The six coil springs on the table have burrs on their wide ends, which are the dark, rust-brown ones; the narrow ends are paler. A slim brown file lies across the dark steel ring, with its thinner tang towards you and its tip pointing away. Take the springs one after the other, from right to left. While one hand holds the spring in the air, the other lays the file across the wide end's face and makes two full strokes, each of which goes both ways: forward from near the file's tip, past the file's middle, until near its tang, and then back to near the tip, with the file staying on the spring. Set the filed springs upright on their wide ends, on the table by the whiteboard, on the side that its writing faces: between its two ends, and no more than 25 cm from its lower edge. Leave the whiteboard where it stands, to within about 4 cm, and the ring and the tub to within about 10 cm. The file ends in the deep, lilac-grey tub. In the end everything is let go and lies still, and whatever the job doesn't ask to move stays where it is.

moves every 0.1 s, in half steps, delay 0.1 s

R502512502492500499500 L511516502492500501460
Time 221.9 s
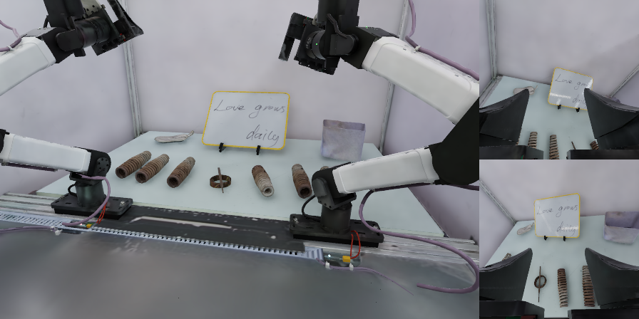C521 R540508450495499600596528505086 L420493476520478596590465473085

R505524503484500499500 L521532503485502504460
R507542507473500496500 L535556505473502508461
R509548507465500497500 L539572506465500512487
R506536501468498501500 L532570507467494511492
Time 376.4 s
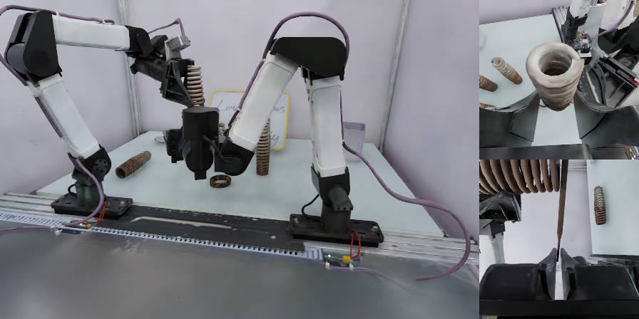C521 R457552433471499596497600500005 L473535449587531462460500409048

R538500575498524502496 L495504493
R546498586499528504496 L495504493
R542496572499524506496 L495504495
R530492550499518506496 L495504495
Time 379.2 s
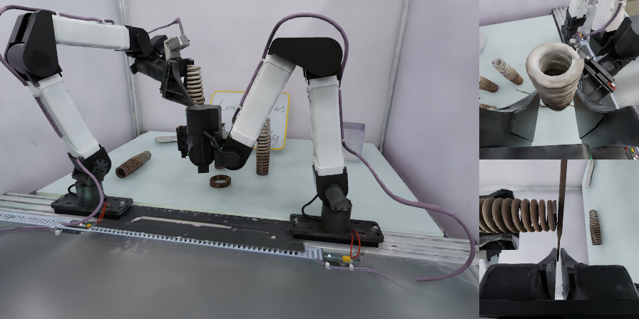C521 R462554443481500598501600500005 L473535448587530461459501409048

R483490466500492510496 L498504498
R480488463500492510496
R473488446500486510496
R470488438498482511496 L503502508
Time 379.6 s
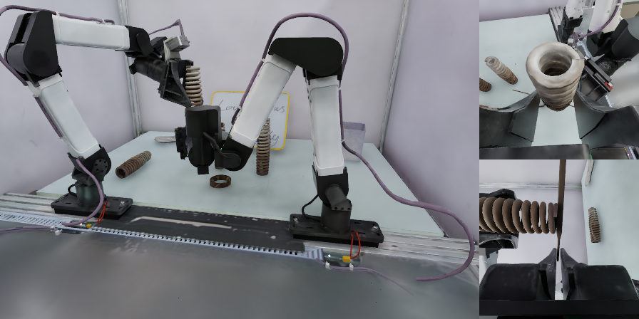C521 R460554439477500597501600501005 L472535446586530459459496409048

R467488432498480511496 L504502510
R473490444498484511496 L504500510
R481490454497488509496 L503500508
R484490464497490509496 L503500508
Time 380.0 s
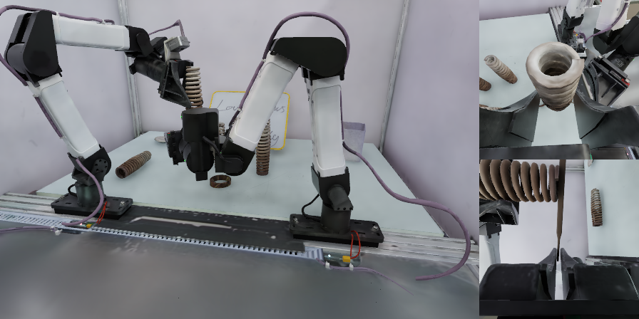C521 R456553429467500594500600500005 L472535447586531460459496409048

R486490466497490509496 L505498505
R487492470497492509496 L505498505
R490492475497494507496 L505498503
R491492481499496506496 L503498504
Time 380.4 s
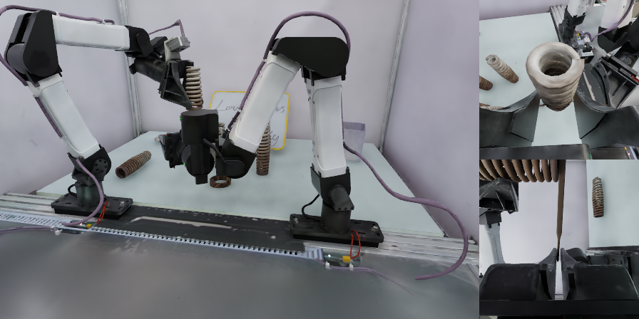C521 R454553423462499593499600500005 L472536447586531461460497409048

R491494483499496506496
R491494483499496504496
R491496481499496504496
R492496485
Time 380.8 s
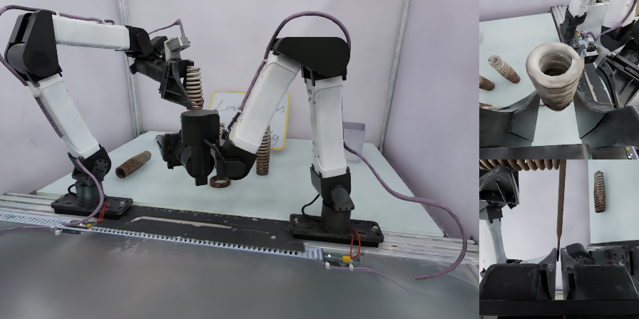C521 R453553421460499592498600500005 L472535448587531461459498409048

R493496491
R495498497
R496498499
R496496499
R496496499
R496498499
R496496499
R496496501
R496498501
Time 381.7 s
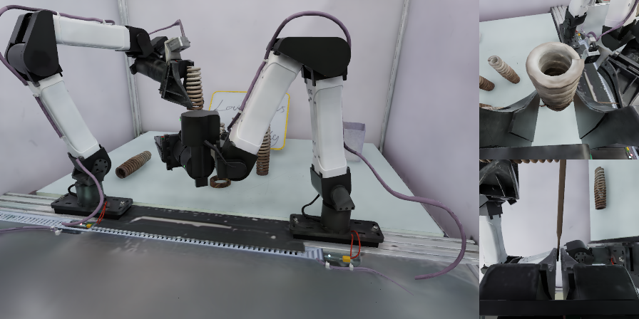C521 R453553419459499591498600500005 L472536448587531461459498409048

R496498501
R496500501
R496500501
hold
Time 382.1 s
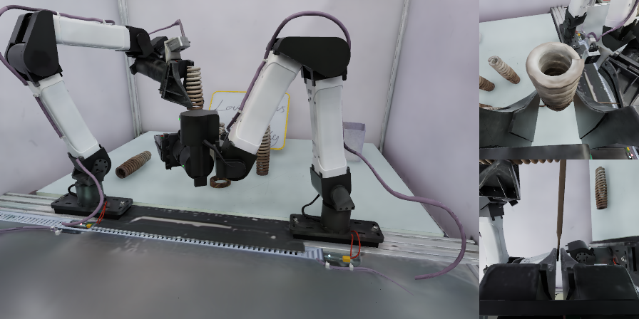C521 R453552420460499592496600500005 L472535448587531461459498409048

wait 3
R496522499501498492496
R492542499502498486496
R485552472501490484496
R481560446503484481496
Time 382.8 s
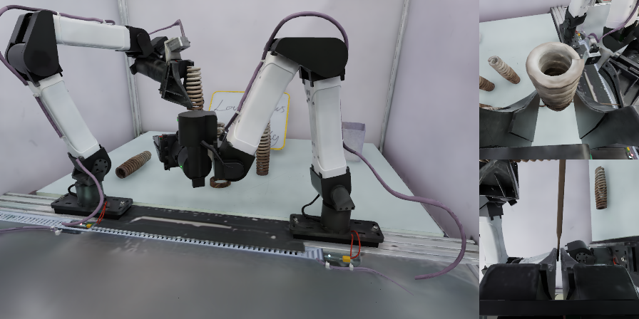C521 R451554419460499592498600500005 L473536448586531461459498409048

R486546448501484484496
R488534437502482488496 L498504512500494500490
R492524434503482491496 L496510527502488500490
R489524419503478491496 L494514537502484498490
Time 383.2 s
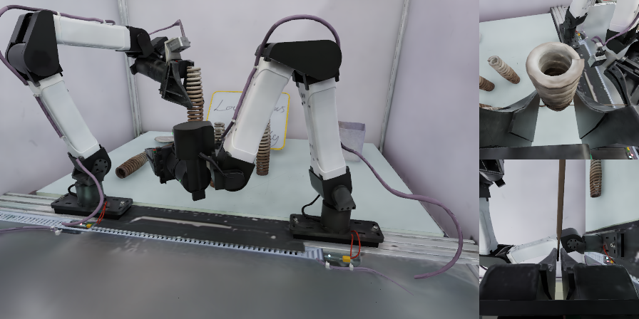C521 R448558409451500587501600500005 L472536448587531461460498409048

R492524436503484491496 L495512535504486497490
R497526440502486489496 L494514552506480497490
R499528439504486489496 L493518568510474496490
R498532423504482487496 L490526589510466496490
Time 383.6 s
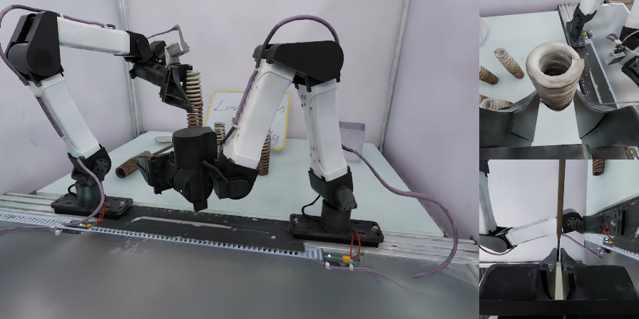C521 R446558398442500582501600500005 L471539454590530468467498406048

R500534437504486487496 L491520574510472496490
R505530453504490487496 L492516578512472496490
R509530466506494487496 L493516584514470496490
R510534462506494487496 L489524599512466496490
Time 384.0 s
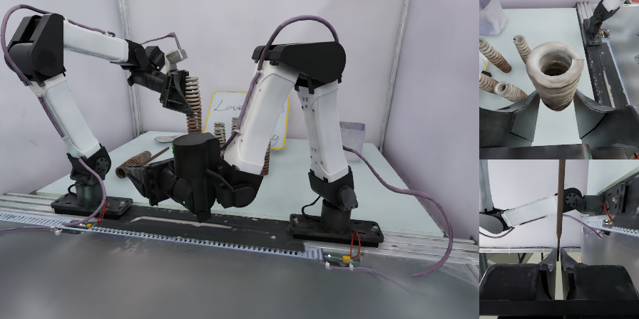C521 R445559387435501576502600501005 L469544464594530481480500402048

R509534468506496487496 L491522586512470498490
R510530484506500489496 L492520590512470496490
R511526502504504489496 L492520592514468496490
R512524510505504491496 L488524605514464496490
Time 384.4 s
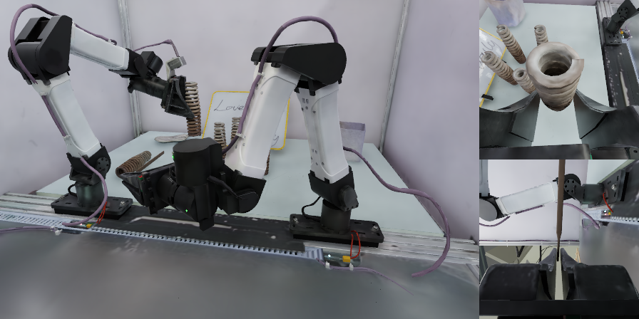C521 R445561382432501573503600502005 L467549474596529493493501400048

R509522509505504491496 L490516593514468498490
R509522509505504491496 L495514596516466498490
R509522509505504491496 L498512600517464495490
R509522509505504491496 L497518612517460495490
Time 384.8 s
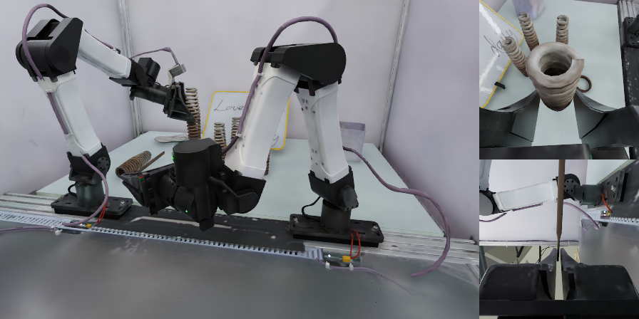C521 R445561382432501573504600502005 L466554485596529506505502400048

R509520509505504491496 L496512600515466496490
R509518507503502493496 L500508603517464495490
R507514505503502493496 L504504605521462493490
R507512503 L508510614521458493490
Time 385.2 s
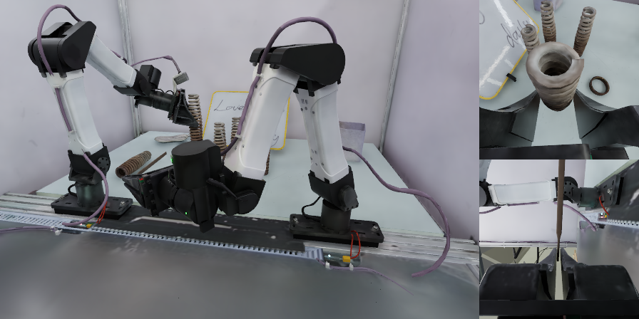C521 R446562383433502574506600503005 L466560496594528518518502402048

R505508503 L505506598519462493490
R502504502 L508506600519462493490
L512504599521462491490
L517508609521460491490
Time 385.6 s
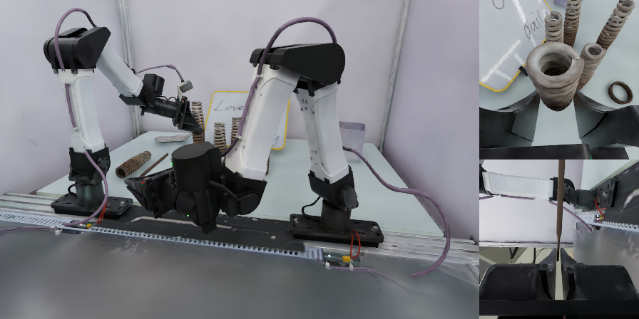C521 R446564383434502575508600504005 L467568506591529530531501405048

L514500591519466493490
L513496581517470493490
L510482575519474493490
L512478577521476493490
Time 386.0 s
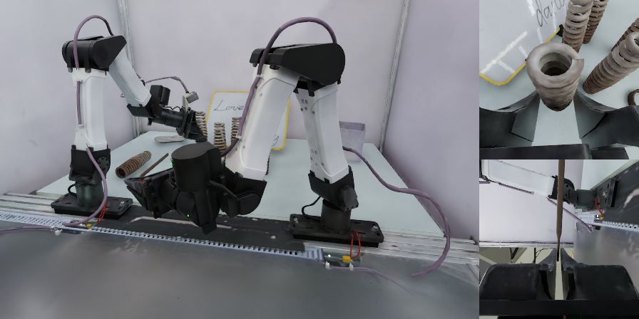C521 R446564383434502575508600504005 L468579512587532537540497408048

L513470569521480495490
L512462563521482495490
L511456559521486495490
L511464555519486495490
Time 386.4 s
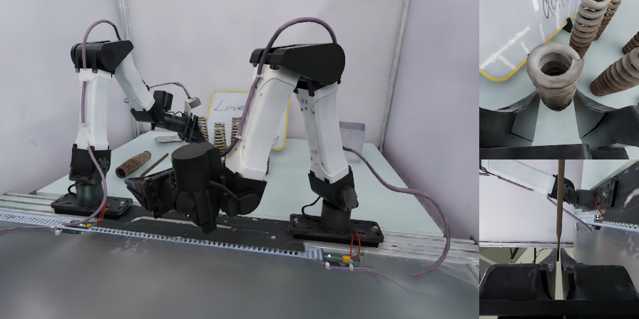C521 R446564383434502575508600504005 L468583515586534539543496410048

L510470553517488495490
L507474547516488498490
L507480541512488498490
L504484540510486498490
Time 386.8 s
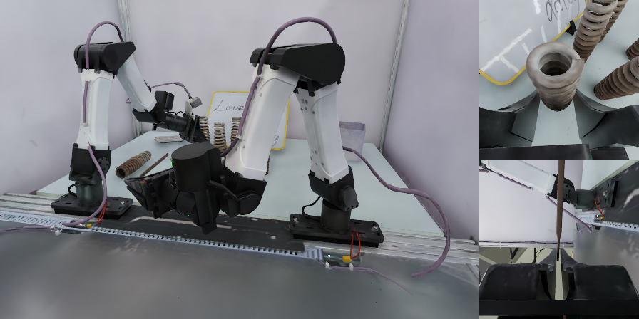C521 R446564383434502575508600504005 L469583517586533540543497410048

L504490538508486501490
L504492536508486501490
L503492532508488501490
L501492530506486501490
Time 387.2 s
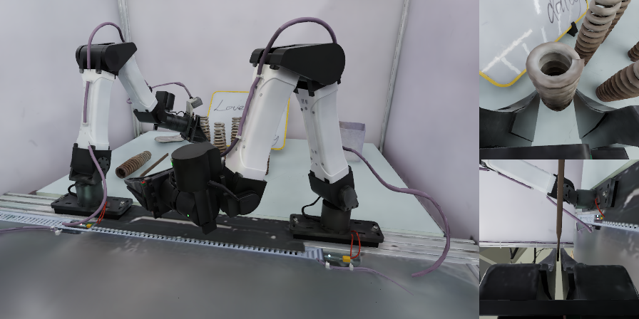C521 R446564383434502575508600504005 L470583518586532540543498410048

L501492530506486501490
L500492528506486501490
L500492528506486501490
L498492527506488501490
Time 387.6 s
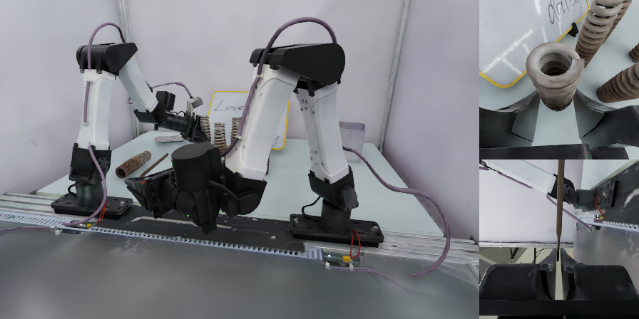C521 R446564383434502575508600504005 L470583519585532541544498410048

L496492523504490501490
L495492517504492499490
L496492511504496499490
L499492506
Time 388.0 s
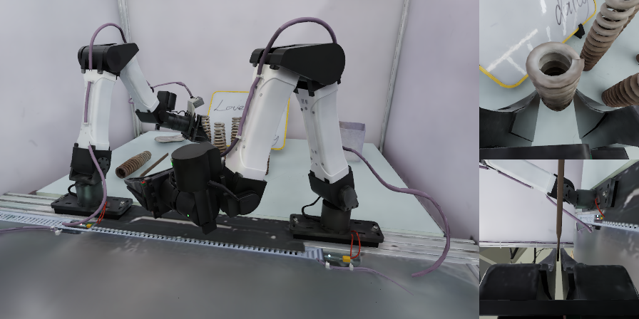C521 R446564383434502575508600504005 L470583521583532545548499412048

L499492504
L500492502
L500492502
L500492502
L500494502
L502494502
L502494502
L502494500
L502494500
L504494499
L504494499502502500535
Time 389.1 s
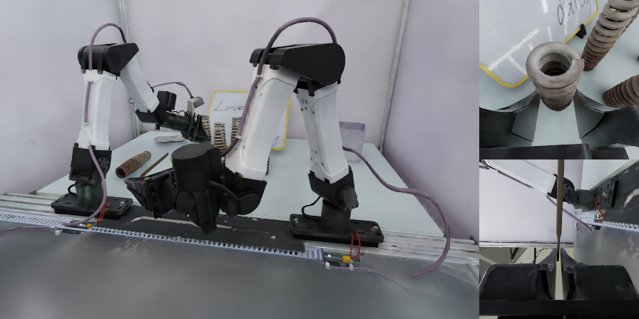C521 R446564383434502575508600504005 L470583522583532546548499413048

L502494500502502500535
L502494502502500500533
L497510492
L494522485490500504500
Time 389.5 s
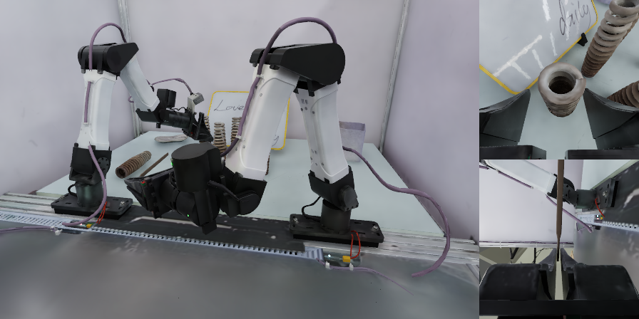C521 R446564383434502575508600504005 L471579524584528547548503412082

L492524485488500504500
L494524485488500504500
L496524485488500504500
L496520486490500504500
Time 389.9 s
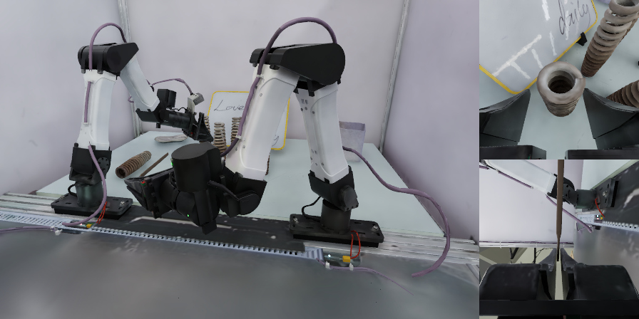C521 R446564383434502575508600504005 L471580523584529546548502412082

L476506479494500503500
L459492472
L439474463
L428452465502498500500
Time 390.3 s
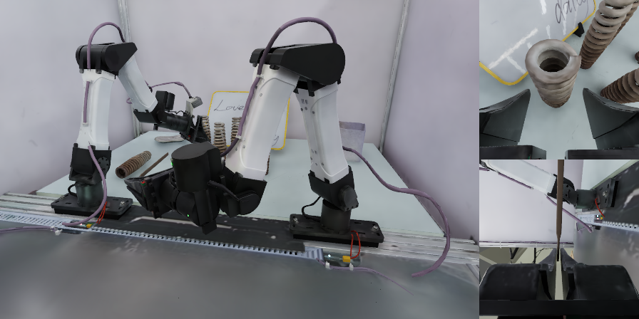C521 R446564383434502575508600504005 L466582519583533545548498412082

L425444463
L451464469
L450482463493500505500
L444496456481496509500
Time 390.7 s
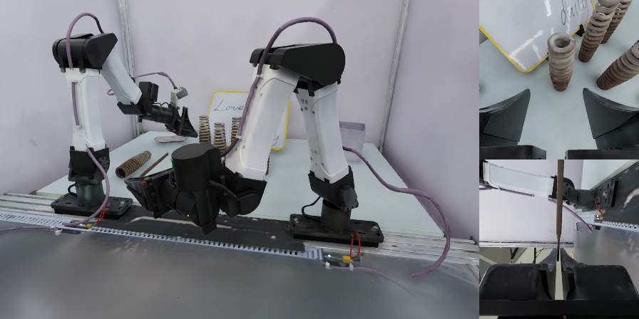C521 R446564383434502575508600504005 L456573516582531548550501414082

L433500450476492512500
L430498452470486517500
L436510451463484520500
L442526454455482525500
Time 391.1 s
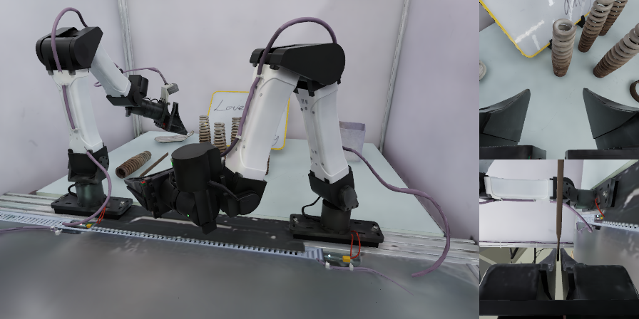C521 R446564383434502575508600504005 L447571509578541548555495416082

L440526467454476530500
L442520477457474533500
L442516477457472533500
L442516477457472535500
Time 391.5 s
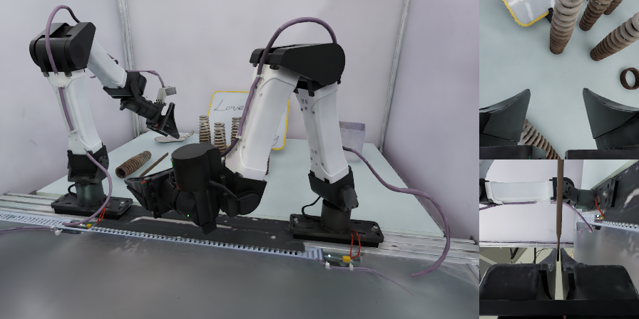C521 R446564383434502575508600504005 L440575504567560544563484424082

L441518475457472535500
L441520475455472535500
L443524473451472536500
L445528470449470536500
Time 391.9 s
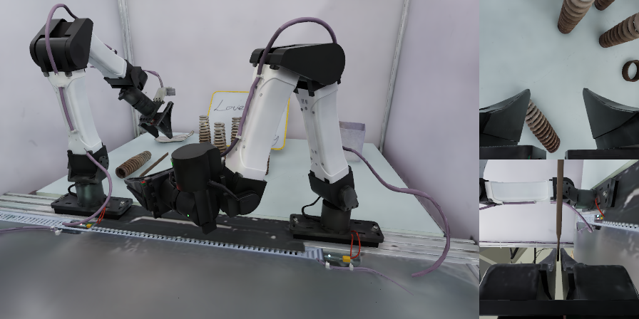C521 R446564383434502575508600504005 L433575501553576538573482434082

L444530466449470536500
L444526464449470536500
L444522466451470536500
L446520466451472536500
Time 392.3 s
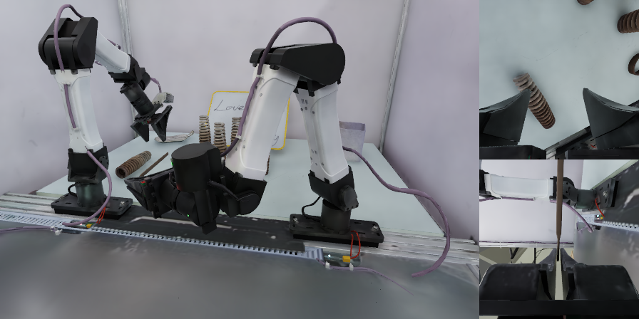C521 R446564383434502575508600504005 L426578497537589525583481447082

L446518464451472536500
L446516464451472536500
L443514462451472538500
L443512462451472538500
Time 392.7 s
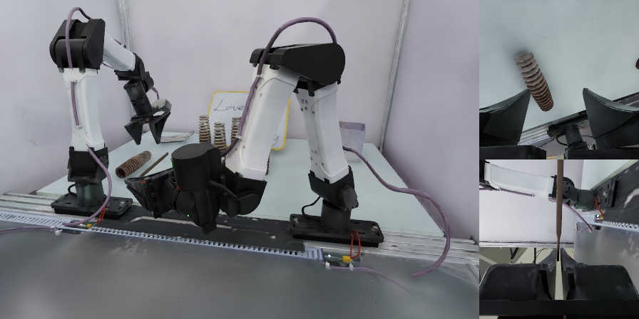C521 R446564383434502575508600504005 L421580494522597510590483460082

L447510460453474538500
L456506466462478530500
L459504468466480528500
L461500474470482525500
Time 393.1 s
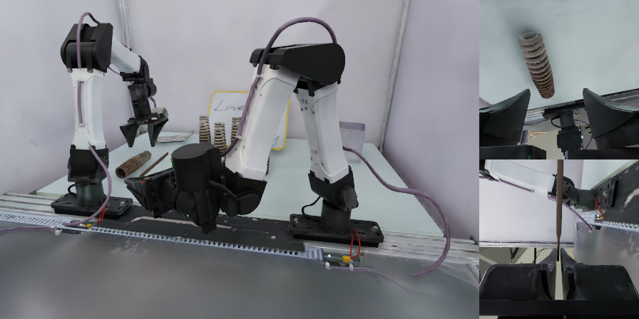C521 R446564383434502575508600504005 L416582490510599494595488470082

L462500478472484525500
L464502479472486525500
L466502477473486524500
L466500477473486524500
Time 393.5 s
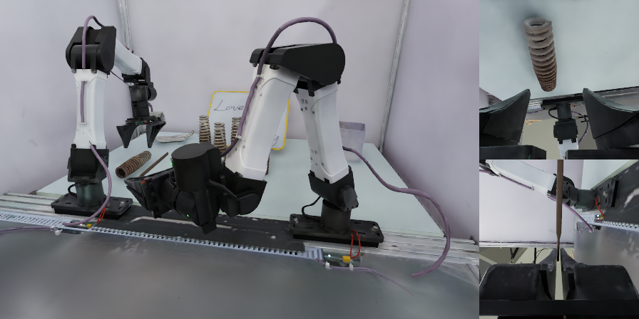C521 R446564383434502575508600504005 L413582489504599484597492477082

L468498479475488522500
L473496482479490520500
L477496485484492515500
L482496487488494512500
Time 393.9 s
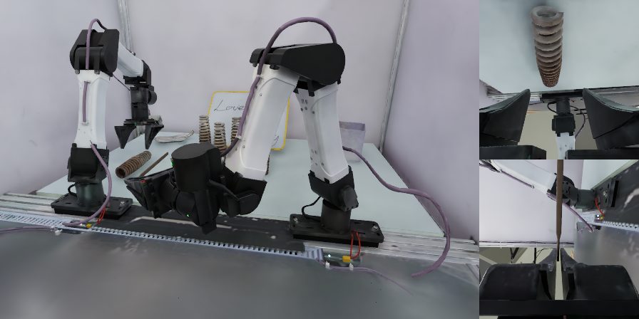C521 R446564383434502575508600504005 L411582487500597478598496481082

L482496491490496512500
L483496493491496509500
L485498492491496509500
L487498494491498509500
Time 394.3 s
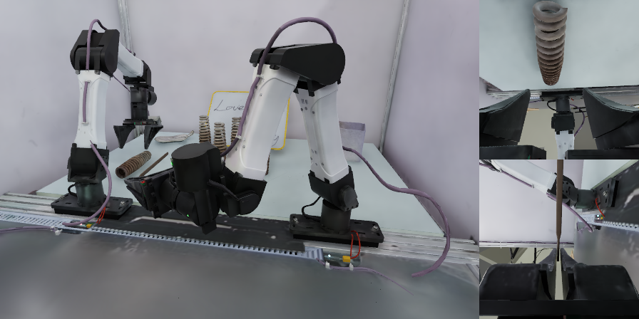C521 R446564383434502575508600504005 L410582487498597476598497482082

L491500493493498507500
L495500497
hold
hold
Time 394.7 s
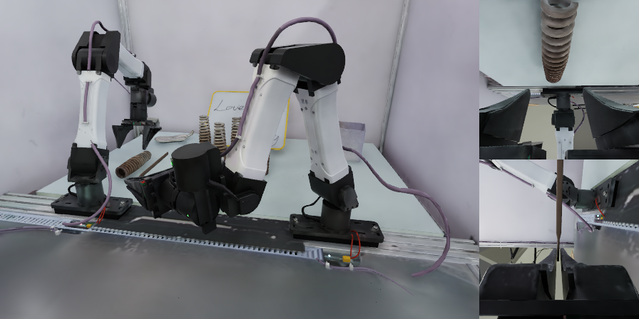C521 R446564383434502575508600504005 L409582486495596473599500483082

hold
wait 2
L502514502502504498492
L500530502502506498492
L500550502502510498494
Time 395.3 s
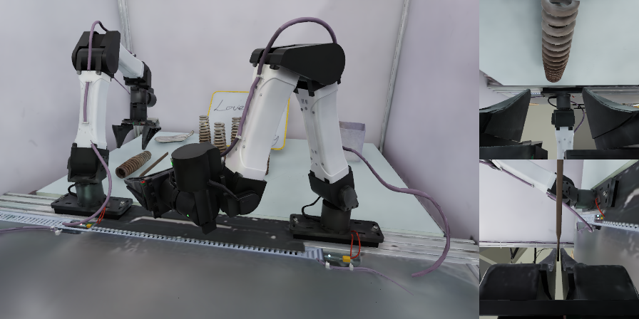C521 R446564383434502575508600504004 L409582486495596473599500483074

L498566502500512498500
L498570500500512498500
L497560505502512500500
L497550505504510499500
